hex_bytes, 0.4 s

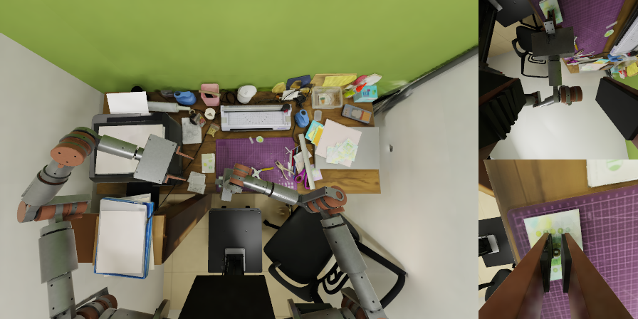R -77 857 -41, -22 98 4, 16 0 99, 8. L -197 581 24, 77 57 -27, 33 0 95, 72. Camera 897, 0 100 9, 100 0 0

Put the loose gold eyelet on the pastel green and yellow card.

7F780E82E800800800F4B800800800800800800000
